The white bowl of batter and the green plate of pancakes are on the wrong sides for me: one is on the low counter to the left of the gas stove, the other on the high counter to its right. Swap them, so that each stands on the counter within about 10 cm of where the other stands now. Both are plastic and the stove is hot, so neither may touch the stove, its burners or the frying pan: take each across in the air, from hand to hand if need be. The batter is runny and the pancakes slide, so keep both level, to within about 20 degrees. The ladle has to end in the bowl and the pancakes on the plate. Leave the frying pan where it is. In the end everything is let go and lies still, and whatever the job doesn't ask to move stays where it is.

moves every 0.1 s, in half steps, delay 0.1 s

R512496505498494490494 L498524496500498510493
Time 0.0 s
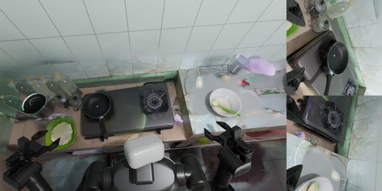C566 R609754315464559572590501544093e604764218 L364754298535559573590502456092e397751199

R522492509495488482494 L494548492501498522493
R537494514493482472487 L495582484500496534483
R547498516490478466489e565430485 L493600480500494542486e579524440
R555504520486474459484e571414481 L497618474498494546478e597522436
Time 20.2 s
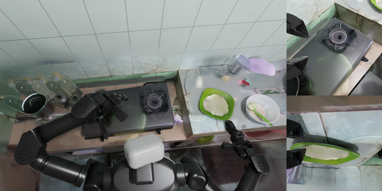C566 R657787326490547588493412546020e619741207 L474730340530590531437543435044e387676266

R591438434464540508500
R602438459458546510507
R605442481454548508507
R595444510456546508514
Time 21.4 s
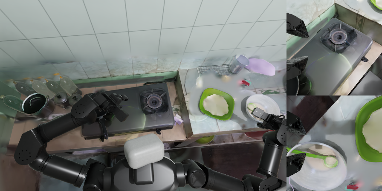C566 R701762323527591533551458575043e636714231 L474730340530590531437543435044e387676266

hold
hold
R504520504498502498500
R509538512498502496500
R511554520
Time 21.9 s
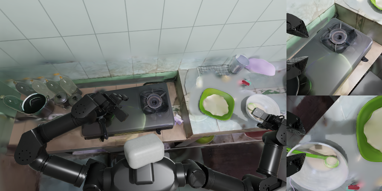C566 R702765323528590532552457574043e636714232 L474730340530590531437543435044e387676266

R515560521498500496500
R515556515
R513548511
R510536510
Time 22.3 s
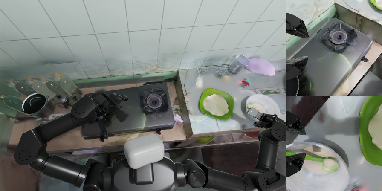C566 R705775327530590532551457575043e637714235 L474730340530590531437543435044e387676266

R508528508
R504520508
R504514506
R502508506500498500460
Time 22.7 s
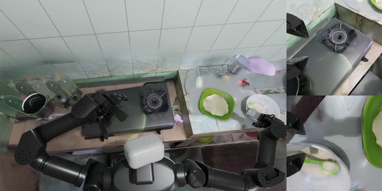C566 R707780329530590531551457575043e637714238 L474730340530590531437543435044e387676266

R502502504500498500460
R500500502500500500465
R500498502502500500485
hold
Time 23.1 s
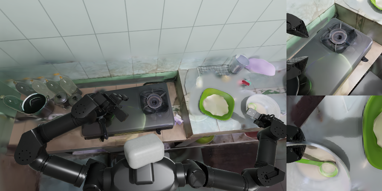C566 R707781329529590531551458575003e637714239 L474730340530590531437543435044e387676266

R500498504
R500498504
R500478504
R500460502
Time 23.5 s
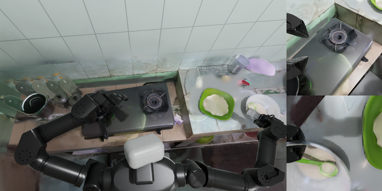C566 R707781328529590531551458575003e637714239 L474730340530590531437543435044e387676266

R502438506
R502430506
R502452508
R502478506
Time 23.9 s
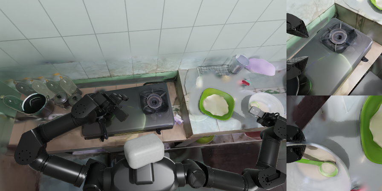C566 R707772328529590531551458575003e637713238 L474730340530590531437543435044e387676266

R502494502
R502496502
R502496502
R502494502
R502494502
R500496502
hold
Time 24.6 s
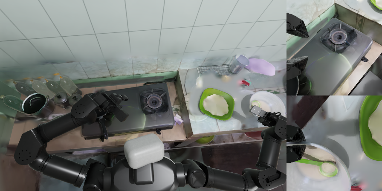C566 R707770329529590532550457575003e637713238 L474730340530590531437543435044e387676266

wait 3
R486498503500496500497
R472494505500494500497
R450490508498488502497
R439486513500486500497
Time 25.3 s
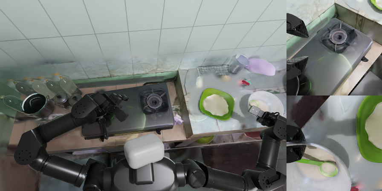C566 R703769329528590532548457577003e637714236 L474730340530590531437543435044e387676266

R421482518500480500497
R409480518500478502497
R391478521500474502497
R381474521502470500497
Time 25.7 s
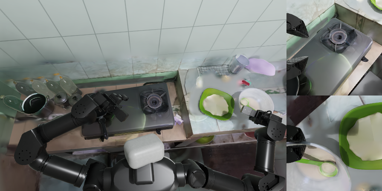C566 R687766332523591535538458583003e636715231 L474730340530590531437543435044e387676266

R373474522500468500497
R371474522500468502497
R367478520500468502497
R369478518500468502497
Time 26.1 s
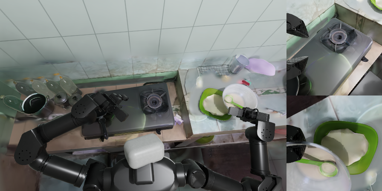C566 R661761336514591540519458589003e635717228 L474730340530590531437543435044e387676266

R368480514500470502497
R368480514502470500497
R364484512500468500497
R364486510500468502497
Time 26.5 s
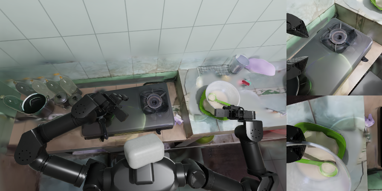C566 R635757339504591542501458591003e635717228 L474730340530590531437543435044e387676266

R366490508500468502497
R366490506500468500497
R364492504498468500497
R364492504498468502497
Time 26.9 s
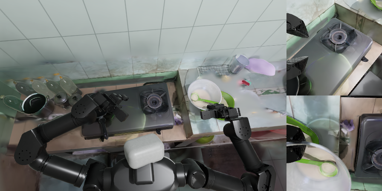C566 R608755341494591542482458589003e636715234 L474730340530590531437543435044e387676266

R364492506500470502497
R366492508500470500497
R364492506500468500497
R366492508500470500497
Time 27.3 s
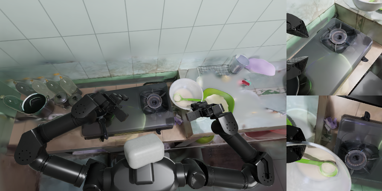C566 R581753342485591540464458583003e637710247 L474730340530590531437543435044e387676266

R368492510500470500497
R368494510498470500497
R370494510498470500497
R372494514500472500497
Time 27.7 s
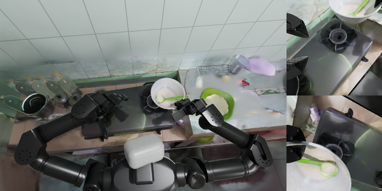C566 R554751344476590535448457574003e633700265 L474730340530590531437543435044e387676266

R383492515500474500497
R390494513500476500497
R406498512500480500497
R414498510498482500497
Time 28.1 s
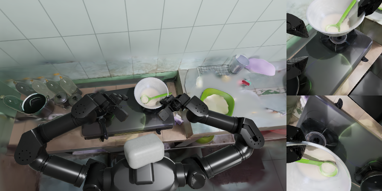C566 R530749347469590531436457563003e624691283 L474730340530590531437543435044e387676266

R432498509498486500497
R442498511500488500497
R458500508500492500497
R468502505498494500497
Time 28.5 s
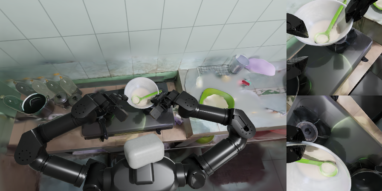C566 R517748348467590527430457556003e616687292 L474730340530590531437543435044e387676266

R484502503
R496502502
hold
hold
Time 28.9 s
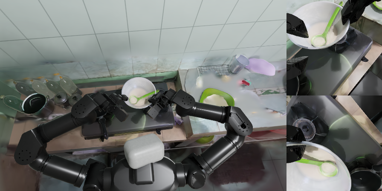C566 R514748349466590526428457555003e613686294 L474730340530590531437543435044e387676267

L504520508500500504500
L511542514502500506500
L517564517500500506500
L519572517500500506500
L515562515
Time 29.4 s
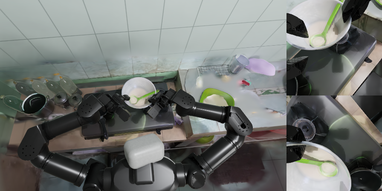C566 R514748349466590526428457555003e613686294 L476738344528590533437543436044e389676270

L512550509
L508536508
L506528506
L502514504498500500460
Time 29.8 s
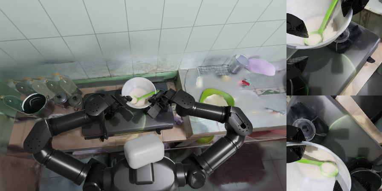C566 R514748349466590526429457555003e613686294 L478746346527591533436542436044e391677275

L500506502498500500460
L500502500500500500466
L502504498500500500486
hold
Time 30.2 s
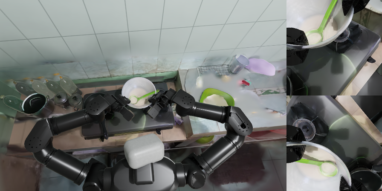C566 R514748349466590526429457555003e613686294 L478747346526591533436542435004e392677275

hold
hold
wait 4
R498500500500500502540
R498500500500500502540
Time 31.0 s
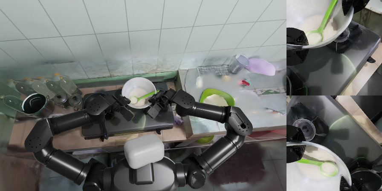C566 R514748349466590526429457555006e613686294 L478748346527591533436542435004e392678275

R502504496500500498534
R506508496498500498516 L498494504
R504506498498500498505 L498494504
R502504500 L498494502
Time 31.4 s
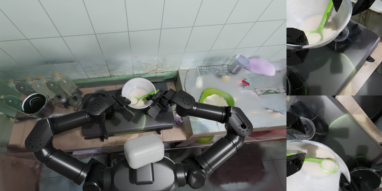C566 R514748349465590527429456555042e613686294 L479748346527591532436541435004e392678276

L498496502
hold
hold
R510478494
R517454487
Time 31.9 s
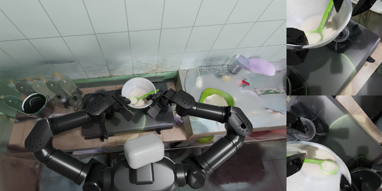C566 R514748348466590526429457555043e614686293 L479748346527591532436542435004e392678275

R537424486
R551414486
R566430497504500502519 L488500493500498500497
R570452507504500502519 L475500487500496500497
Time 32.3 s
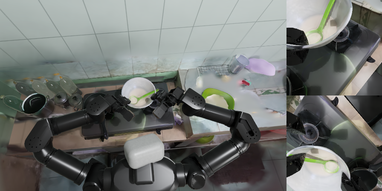C566 R523735345466591525428458555045e619685287 L478748346527591533436542435004e391678274

R564472509502504502540 L455502478500492500497
R550478508502504502536 L443502471500488500497
R526488505500500500526 L428502459498486500497
R510492506500500500512 L418502454500484500497
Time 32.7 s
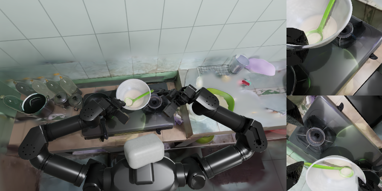C566 R533730345466590526428457555084e625687280 L469748341524591534440542432004e385682266

R500496502 L404502448500480498497
L393502443500478498497
L387504439500478496497
L389504439500478496497
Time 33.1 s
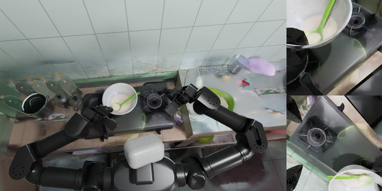C566 R534730346466590526428457555093e625687280 L448748331519591537450541424004e375697247

L389506439500476494497
L389506441500476496497
L387508443502476496497
L387514443502476496497
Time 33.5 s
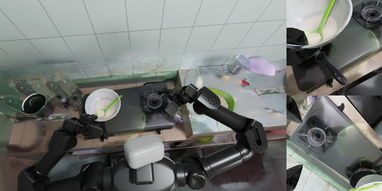C566 R534730346466590526428457555093e625687280 L424748318513591540463542417004e375722225

L383520445500474496497e547558396
L382524447500474496497e546530402
L379532445500474498497
L382540447500476498497
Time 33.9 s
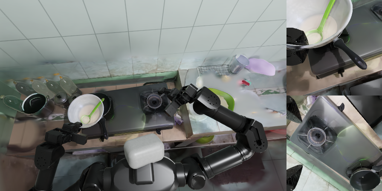C566 R534730346466590526428457555093e625687280 L401752308507590543478543413004e384735205

L386548451498476496497e539496430
L388554455498476496497e531480437
L392568457498476498497
L398578462498478498497
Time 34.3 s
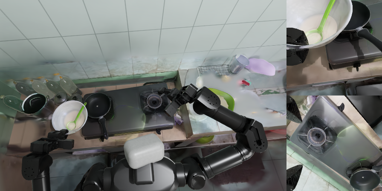C566 R534730346466590526428457555093e625687280 L377762299501590544493544410004e392736193

L411590470498480496497
L415596476498482496497e509498488
L427608483498484496497e504500496
L435616487498486496497
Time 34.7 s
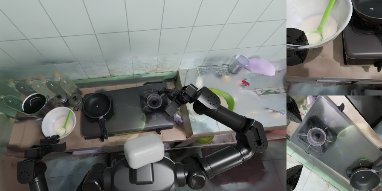C566 R534730346466590526428457555093e625687280 L357779294494590544507544410004e395738190

L444620493498488496497
L444618497498488496497
L448612500500488496497
L450608500500488496497
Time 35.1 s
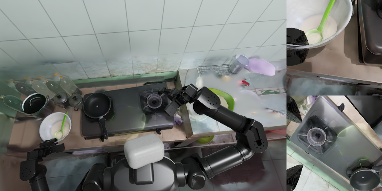C566 R534730346466590526428457555093e625687280 L343802292491590542517543411004e394740192

L458598502500490498497
L464590504498494498497
L476576505500496498497
L482566505500496498497
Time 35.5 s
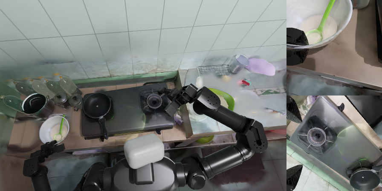C566 R534730346466590526428457555093e625687280 L333821291488590541523543413004e391742198

L492552504
L496540504
L500528506
L502522506
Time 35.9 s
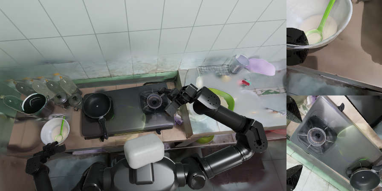C566 R534730346466590526428457555093e625687280 L330831291488590541525543413004e390744203

L504514508
L504508508
L504502508
L504500506
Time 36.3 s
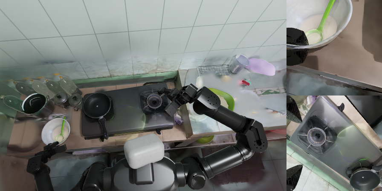C566 R534730346466590526428457555093e625687280 L330834291488590541525543413004e390745204

L504500504
L504500504
L504500504
L504500502
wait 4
L500500500500498500533
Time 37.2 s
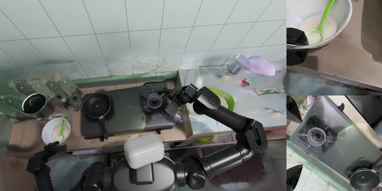C566 R534730346466590526428457555093e625687280 L331834291488590541525543413004e389745204

L500500500500498500533
L498502498500498500527
L500504494498500500510
L500504494
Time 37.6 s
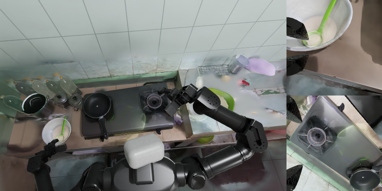C566 R534730346466590526428457555092e625687280 L331834292488590542525544414034e389745204

L500502496
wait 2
L503476486
L507452476
L509420468
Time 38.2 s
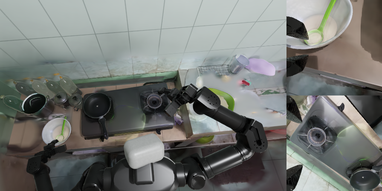C566 R534730346466590526428457555092e625687280 L331831290488591541525542413035e390744202

L510400460
L508400460502500502526
L506408464502500502526
L507430472502500500540
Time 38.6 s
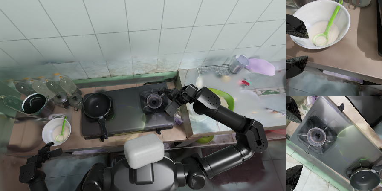C566 R534730346466590526428457555092e625687280 L334814282488591541525542413048e394740192

L503444480502500500538
L504470490500500500529
L500488498500500502515
L502498502500500500505
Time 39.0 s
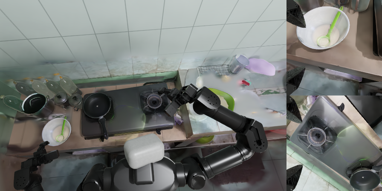C566 R534730346466590526428457555092e625687280 L334805279488590541525543413090e396737188

hold
hold
hold
hold
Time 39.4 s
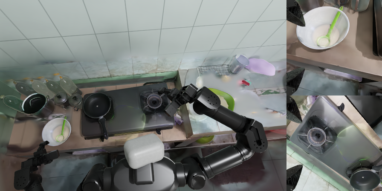C566 R534730346466590526428457555092e625687280 L334805279488590541525543413093e397737188

hold
hold
hold
hold
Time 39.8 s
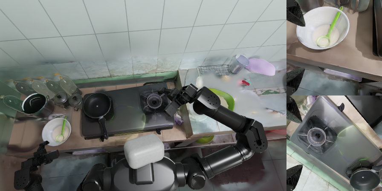C566 R534730346466590526428457555092e625687280 L335805279488590541525543413093e397737188

hold
hold
hold
hold
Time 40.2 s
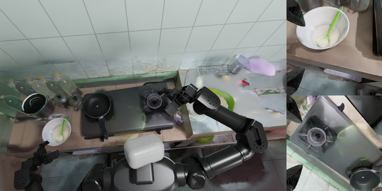C566 R534730346466590526428457555092e625687280 L335805279488590541525543413093e397737188

done
